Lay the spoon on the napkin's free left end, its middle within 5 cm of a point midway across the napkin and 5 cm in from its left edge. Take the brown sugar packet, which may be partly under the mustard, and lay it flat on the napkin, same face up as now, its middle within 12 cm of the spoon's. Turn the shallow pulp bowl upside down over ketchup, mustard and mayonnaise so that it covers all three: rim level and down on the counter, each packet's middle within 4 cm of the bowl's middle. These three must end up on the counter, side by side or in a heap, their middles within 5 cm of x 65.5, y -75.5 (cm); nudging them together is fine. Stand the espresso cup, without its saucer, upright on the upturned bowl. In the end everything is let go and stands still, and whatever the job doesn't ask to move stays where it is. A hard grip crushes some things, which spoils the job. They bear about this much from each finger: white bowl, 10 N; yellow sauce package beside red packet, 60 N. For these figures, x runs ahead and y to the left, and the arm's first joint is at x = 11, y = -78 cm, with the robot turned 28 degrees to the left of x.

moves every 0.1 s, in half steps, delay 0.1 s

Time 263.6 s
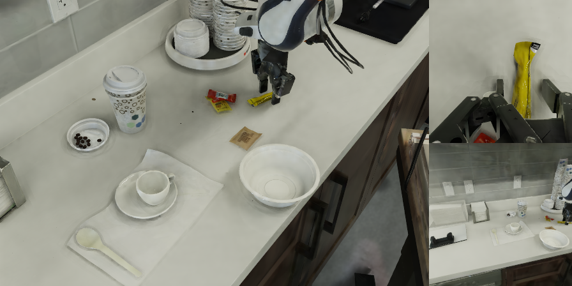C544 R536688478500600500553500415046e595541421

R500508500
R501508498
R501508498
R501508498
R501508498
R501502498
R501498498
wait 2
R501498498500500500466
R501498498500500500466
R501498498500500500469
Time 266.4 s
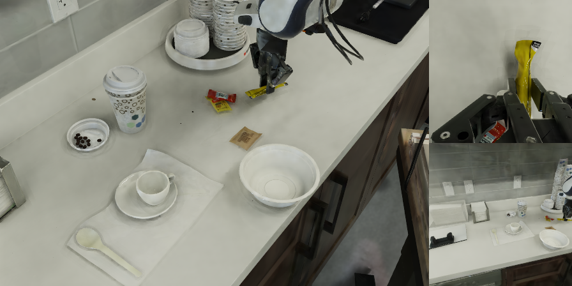C544 R533680478497600500554501416020e599538419

R519480496502502494490
R521486497500502493490
R518488497500502493490
R514486497
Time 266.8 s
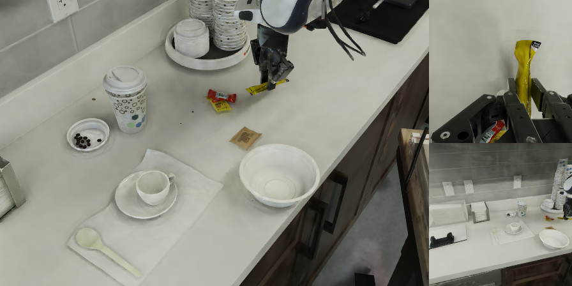C544 R535679478499600499554500416020e601537418

R507486497
R502490497
R499496494
R498500496
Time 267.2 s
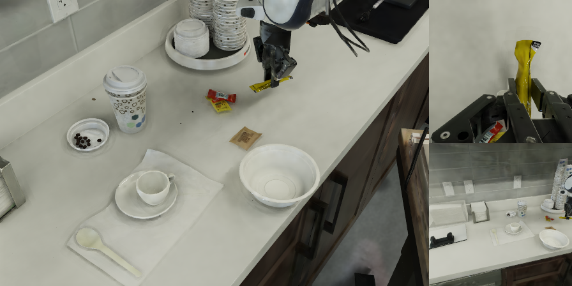C544 R536677478500600500553500415020e602536417

R498504496
R498504499
R499504502
R500502504
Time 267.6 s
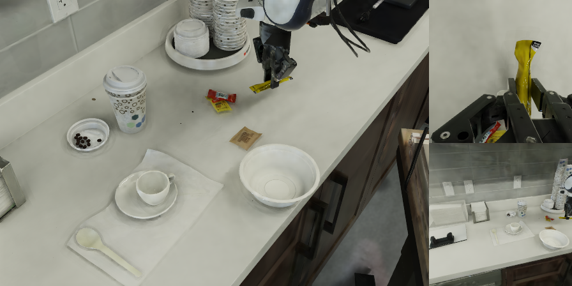C544 R536677477500600499553499415020e602536417

R500502504
R498502503
R498502503
R496502502
R496502502
R472494477502484501490
R447486449502468501490
R428492430502456501490
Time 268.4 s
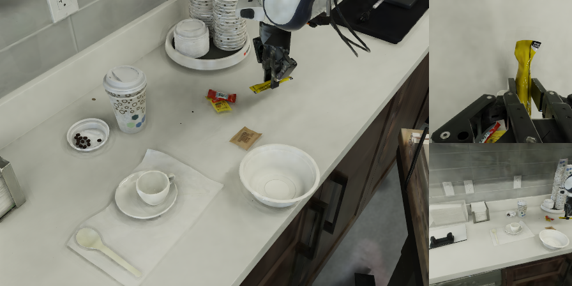C544 R535677476501600500557500418020e602536416

R417500421499450502490
R442520446499462502490
R468540475499478502490
R487552501500488500490
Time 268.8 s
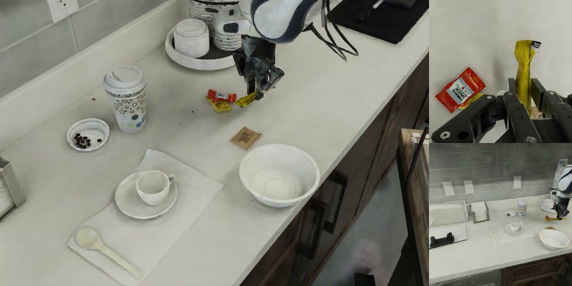C544 R525677464500600500571500430020e599537414

R492556512500494500490
R492550512
R490542512
R488530511
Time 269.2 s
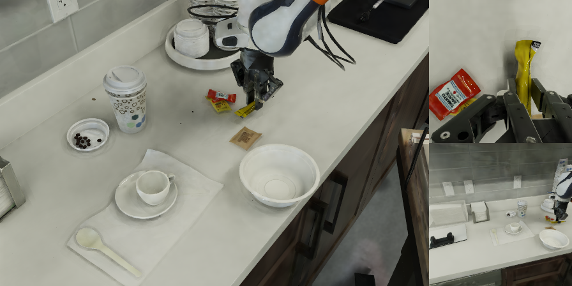C544 R526684465502600500572499431020e596539416

R486522510
R486514510
R487510509
R487508509
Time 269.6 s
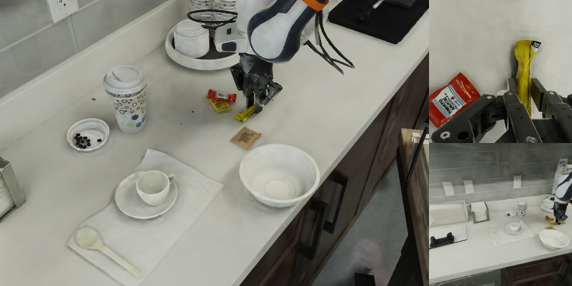C544 R526686465502600501572499431020e594540417

R488506507
R488506507
R488506507
R490506505498498503514
R492506502498500503514
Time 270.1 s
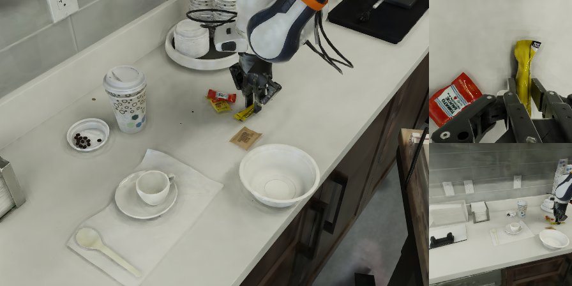C544 R525686466501600501573500432020e593540417

R493504500498500503514
R497502498499500502506
hold
hold
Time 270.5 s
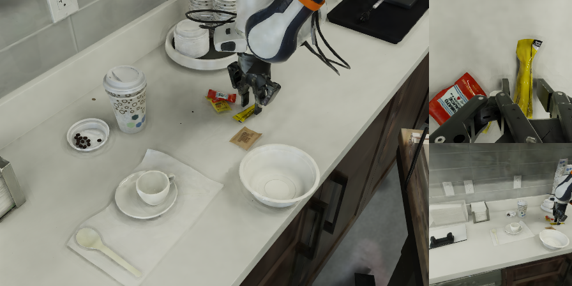C544 R524687466500600500573500432034e593541418

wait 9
R501476498
R501454498
R492436505497514501524
R485422509496528500524
R474426519492554497521
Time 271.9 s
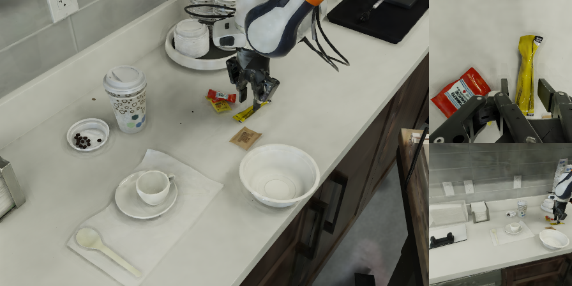C544 R522682467498600500571501429045e595539417

R464434527489572498512
R454452535486584496500
R447466538485590493500
R443484542485592490500
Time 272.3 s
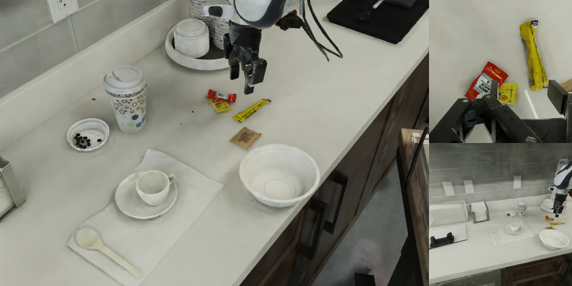C544 R517673470496600495545498411058e597539416

R439500544484592488500
R437524543484590488500
R440542542485588486500
R456558529490562486500
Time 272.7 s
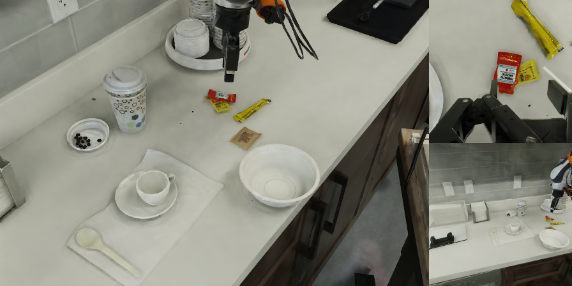C544 R508670476494599488496488401058e591543420

R473564516493536488500
R485556505496518491500
R493544500498510492500
R494524501502506494500
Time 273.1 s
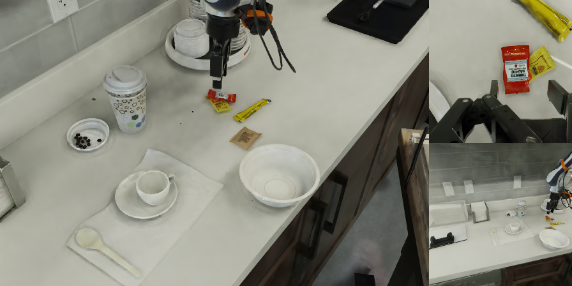C544 R505679478496599486482485403058e585548423

R493512503502506497500
R493506503502506497500
R495506504502504497500
R498506503
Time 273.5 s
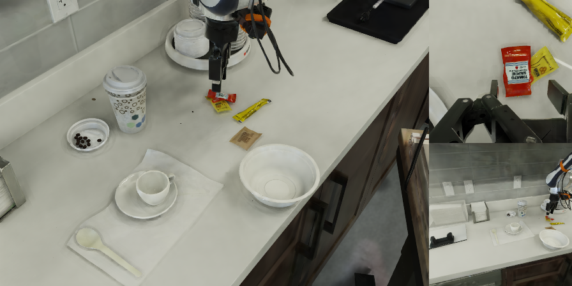C544 R505679477496599486481485403058e584549423

R498506503
R498508503
R500506504
R501506503
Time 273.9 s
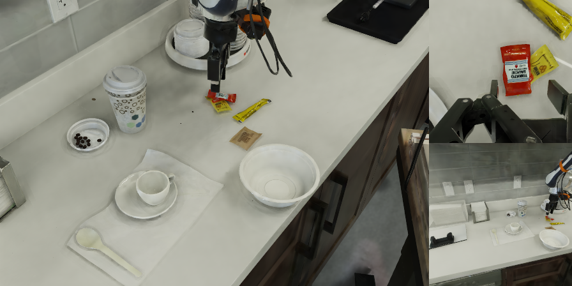C544 R504680477496599486480486403058e583549423

R502502504
R503500502
R503498502
R504498500
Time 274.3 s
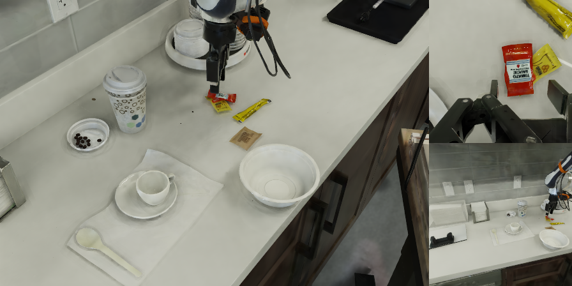C544 R504680478497599487479486403058e583550423

R503498499
R503498499
R503498499
R503498499
R503498499
R503498499
R499500497500488500500
R495500497500476500500
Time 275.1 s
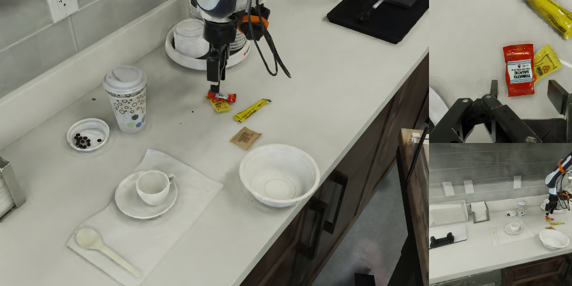C544 R505680478498599487480487403058e583550423

R494506494499478502500
R494514494499484502500
R494528494497490501500
R494538494499494502500
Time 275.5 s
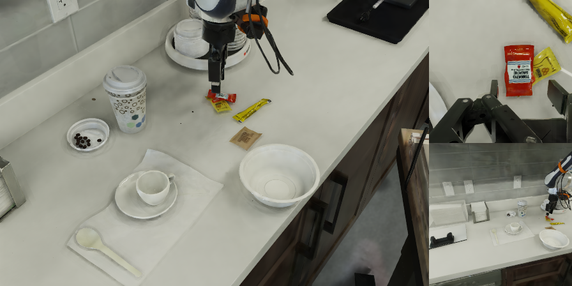C544 R505681477499599487487487402058e582550423

R493540496
R490538496
R488530500
R487522501500496504500
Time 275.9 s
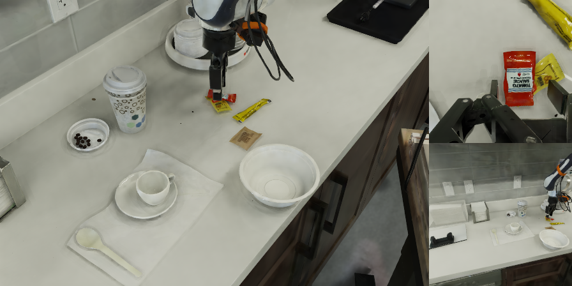C544 R505686476501599486488487402058e580552424

R486514503500496504500
R486510503500496507500
R489508502500498507500
R489506502500498507500
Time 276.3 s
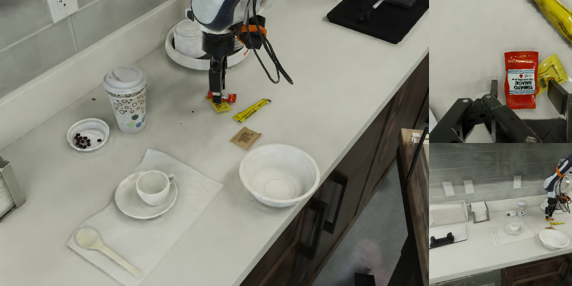C544 R505687476501599486488487402058e580553424

R490506501498498506500
R493506500
R496506500498500503472
R496504500498500503472
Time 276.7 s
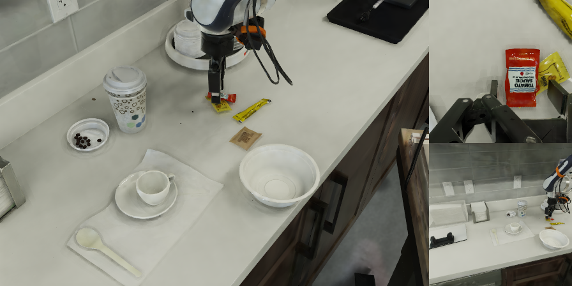C544 R504687477500599487490487401055e580553424

R496502500499500502475
R497500498499500502485
R500502500500500500493
R500502500500502500494
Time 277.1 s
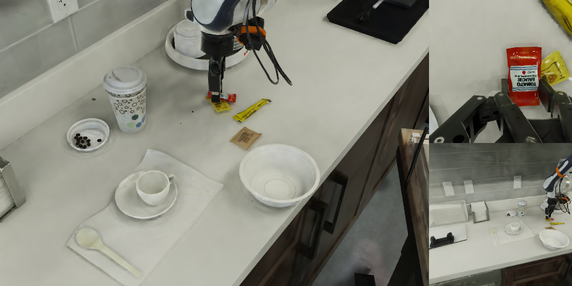C544 R504687477499599486490486401036e580553425

R500502500500500500495
R500502500500500500495
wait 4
R500484500
R501468498
R501444498
R501422498
R505428496
R512440493
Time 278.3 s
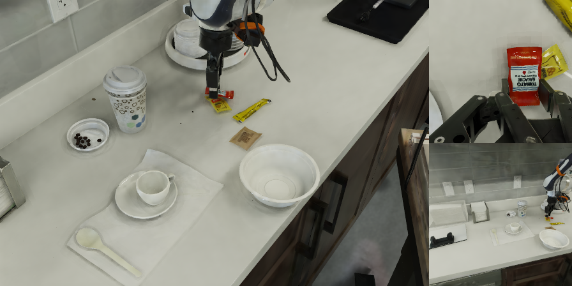C544 R502683477497599486490486401035e581552424

R516458494
R520474494
R520480494500502493490
R522480495500502493490
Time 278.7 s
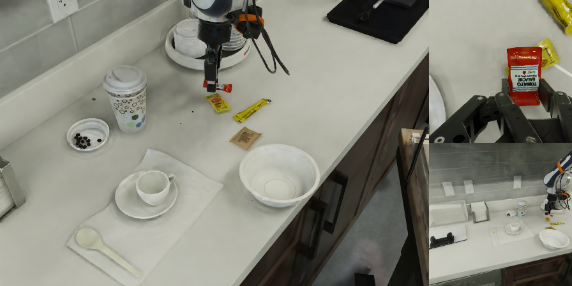C544 R501680477496599486491486401035e582551424

R519480496
R515482498
R511488498
R508496495
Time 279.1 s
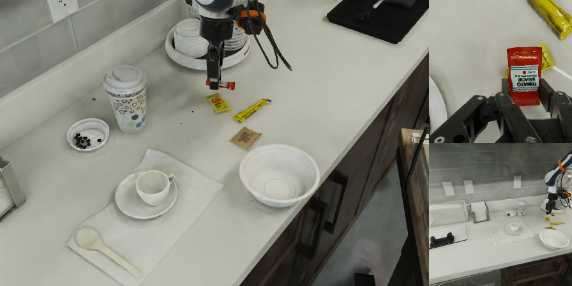C544 R503677477498599486489486402035e583549423

R503502495
R501504498
R497504501
R498504503
